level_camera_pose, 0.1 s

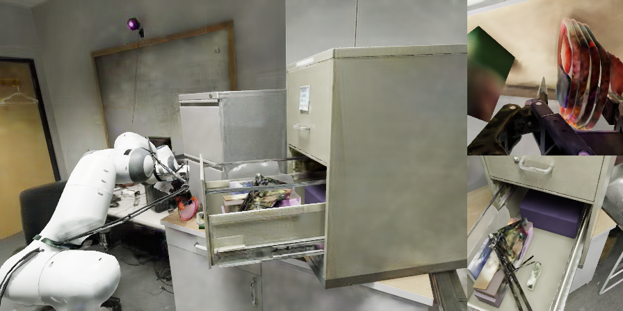R -285 545 1275, 25 93 25, -70 0 71, 56. Camera 659, -1 23 97, 100 5 0
R429636569525593525430500571056

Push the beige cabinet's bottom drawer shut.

R428636568524594525430499571056
